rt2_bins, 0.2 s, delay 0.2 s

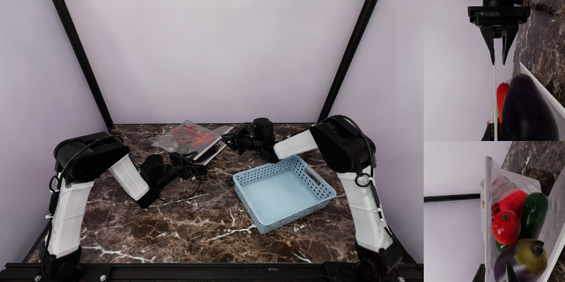R 490 -38 111, 55 80 -24, -14 -19 -97, 18. L 387 80 113, 75 -66 0, -17 -19 -97, 2. Camera -180 8 658, 77 1 -64, 0 -100 -1

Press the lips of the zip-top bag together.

0 119 115 133 128 128 128 174 131 133 140 126 130 128 255
